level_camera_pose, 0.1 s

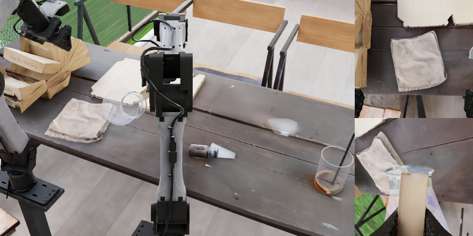R -88 684 1023, -44 87 20, 60 46 -65, 22. L -352 564 1066, 20 88 44, 90 1 -43, 94. Camera 877, 0 62 79, 100 0 0
R478671506456587520560546435022 L412641517520588544590501457094

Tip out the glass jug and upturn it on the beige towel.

R466674513439577518537547420000
